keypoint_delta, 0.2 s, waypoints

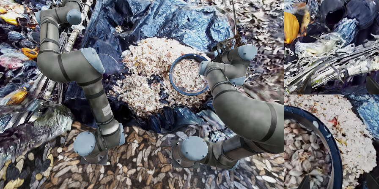R 452 765 693, -13 82 56, 84 -21 51, 88. L -563 681 870, -57 82 -4, 27 23 93, 88. Camera 1099, -1 87 50, 100 1 0

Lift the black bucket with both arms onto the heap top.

R500500500500500500500499500 L643527511520492532496517546
